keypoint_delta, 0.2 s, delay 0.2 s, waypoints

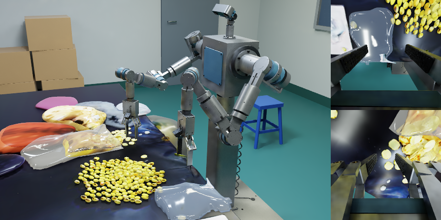R -192 822 1818, 0 100 -1, -90 0 43, 50. L 79 710 1320, -2 100 0, -36 -1 93, 93. Camera 870, 0 34 94, 100 0 0

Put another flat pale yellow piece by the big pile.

R500532499503500498494499501 L503501498500500499500500499
